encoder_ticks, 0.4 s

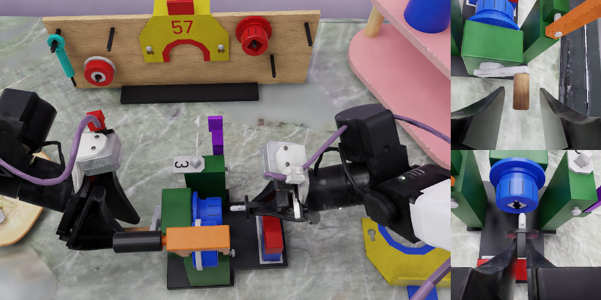R joints 24 87 43 -2 -57 -50, 259 -51 113, 1 92 -39, 99 6 15, 10. L joints -10 86 57 -57 63 63, 215 129 141, -12 -88 -45, -94 -5 35, 44. Camera 5 -10 706, 51 1 -86, 1 -100 -1
2317,3037,2540,2021,1398,1476,10,1930,3028,2696,1399,2766,2761,44

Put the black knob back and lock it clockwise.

2329,3049,2534,2031,1400,1500,0,1930,3028,2696,1399,2766,2761,44
